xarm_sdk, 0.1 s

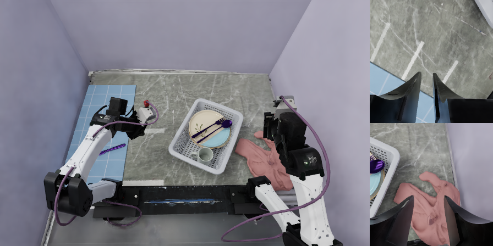R 194 -336 317, 85 -23 -47, -13 -96 25, 46. L 257 191 162, 35 -54 -76, -87 -49 -5, 18. Camera -175 24 970, 50 -3 -86, -2 -100 2
right.set_servo_cartesian([194.4, -336.4, 317.2, 151.8, -58.1, 17.0])
right.set_gripper_position(450)
left.set_servo_cartesian([256.5, 190.9, 162.3, -176.3, -40.1, -63.3])
left.set_gripper_position(174)

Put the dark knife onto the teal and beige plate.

right.set_servo_cartesian([194.6, -336.2, 317.3, 151.8, -58.0, 17.0])
right.set_gripper_position(452)
left.set_servo_cartesian([241.3, 216.7, 143.6, -180.1, -38.9, -66.3])
left.set_gripper_position(183)
